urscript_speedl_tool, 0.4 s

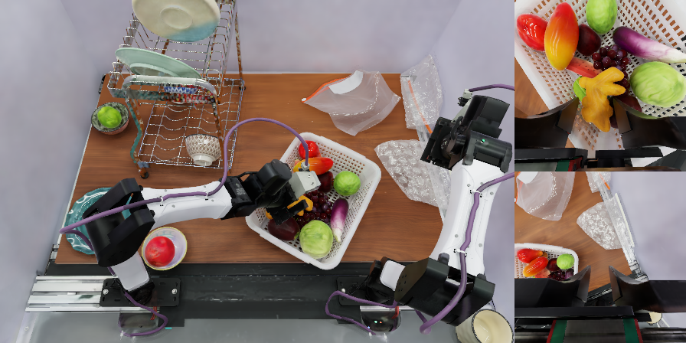R 431 701 433, 25 77 58, 92 0 -40, 38. L 84 861 396, 62 69 37, 40 13 -91, 70. Camera 954, 1 87 49, 100 -1 0

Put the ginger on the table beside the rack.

speedl(in_tool([0.000, 0.000, 0.000, 0.00, 0.00, 0.00]), a=5) # right
rq_move(144) # right
speedl(in_tool([0.004, 0.005, 0.000, -0.01, 0.01, 0.00]), a=5) # left
rq_move(47) # left
